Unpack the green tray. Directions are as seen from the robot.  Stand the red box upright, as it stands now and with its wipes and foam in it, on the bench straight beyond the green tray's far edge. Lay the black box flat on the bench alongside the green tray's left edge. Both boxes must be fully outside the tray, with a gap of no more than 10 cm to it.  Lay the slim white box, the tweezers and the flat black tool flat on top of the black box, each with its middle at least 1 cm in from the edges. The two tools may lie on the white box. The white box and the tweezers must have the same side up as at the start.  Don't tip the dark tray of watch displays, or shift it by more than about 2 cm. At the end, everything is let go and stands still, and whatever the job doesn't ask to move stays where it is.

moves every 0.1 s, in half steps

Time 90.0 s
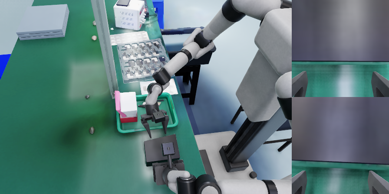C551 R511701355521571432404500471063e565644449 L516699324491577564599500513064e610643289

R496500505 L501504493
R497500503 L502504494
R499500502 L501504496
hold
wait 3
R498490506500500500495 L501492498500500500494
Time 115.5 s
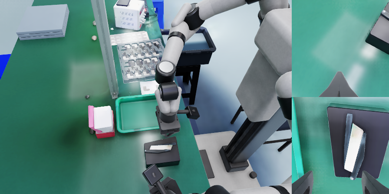C551 R516676347500600499516499401050e542607431 L500675297456571556579501561000e610643289

done
